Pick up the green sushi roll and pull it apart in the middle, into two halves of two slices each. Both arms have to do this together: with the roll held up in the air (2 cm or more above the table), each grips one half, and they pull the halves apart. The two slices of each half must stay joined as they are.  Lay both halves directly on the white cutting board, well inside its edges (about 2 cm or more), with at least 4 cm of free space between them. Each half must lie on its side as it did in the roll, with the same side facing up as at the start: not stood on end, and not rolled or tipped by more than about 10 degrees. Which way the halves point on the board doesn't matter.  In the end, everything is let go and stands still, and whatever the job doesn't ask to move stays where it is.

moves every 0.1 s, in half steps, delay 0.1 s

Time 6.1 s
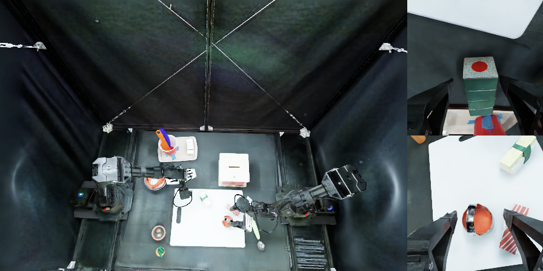C563 R532786285422562497518526595061 L472803341494597522404500473047

L500500500500500500460
L500498500500500498464
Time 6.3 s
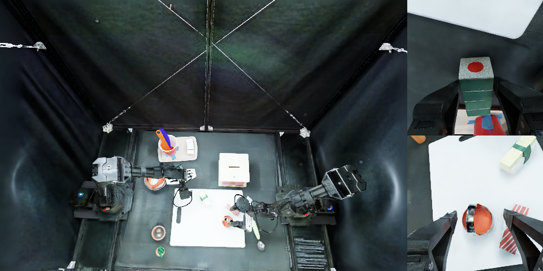C563 R532786285422562497518526595061 L472803341494597522404500473037

L502498500500500498464
L500500500500500500464
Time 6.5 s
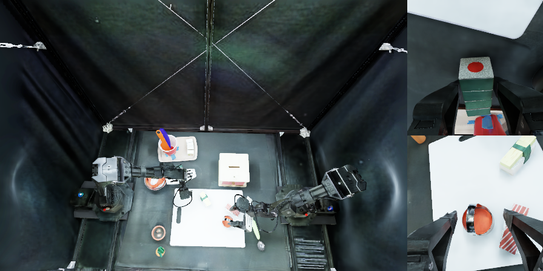C563 R532786285422562497518526595061 L471803341494597522404500473037

L501484492
L503470486
